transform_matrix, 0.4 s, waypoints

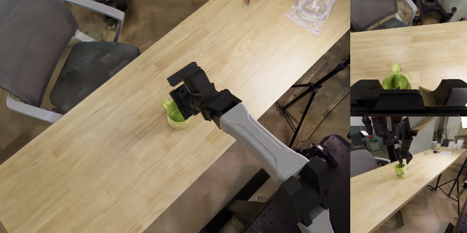R 584 -105 98, 55 -9 -83, -17 -98 0, 54. Camera 439 120 855, 20 -21 -96, -72 -69 0
matrix: 0.817 -0.174 0.549 0.584 -0.146 -0.985 -0.095 -0.105 0.557 -0.003 -0.830 0.098; gripper: 0.054

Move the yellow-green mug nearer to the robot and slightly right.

matrix: 0.812 -0.176 0.556 0.589 -0.150 -0.984 -0.092 -0.107 0.564 -0.009 -0.826 0.077
